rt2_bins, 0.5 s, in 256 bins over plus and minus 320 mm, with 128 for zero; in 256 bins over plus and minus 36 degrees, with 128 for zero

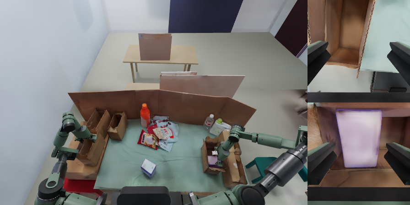R 317 -499 161, 0 0 -100, 99 -13 0, 68. L 414 457 270, 1 0 -100, 4 -100 1, 75. Camera -77 -31 1254, 67 0 -75, -1 -100 -1

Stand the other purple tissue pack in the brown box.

0 128 130 140 128 128 128 19 128 128 128 128 128 128 0
